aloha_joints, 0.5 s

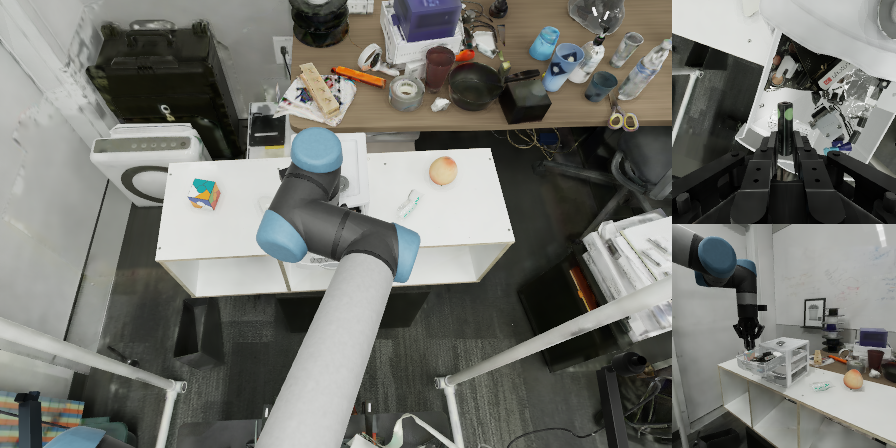R joints -201 -83 102 -107 -88 -43, 533 -50 503, -2 3 -100, 38 -92 -4, 13. Camera 158 -86 1303, 45 0 -89, -1 -100 0
[-3.501, -1.447, 1.775, -1.869, -1.544, -0.753, 0.15]

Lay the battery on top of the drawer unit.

[-3.499, -1.440, 1.759, -1.867, -1.545, -0.739, 0.00]
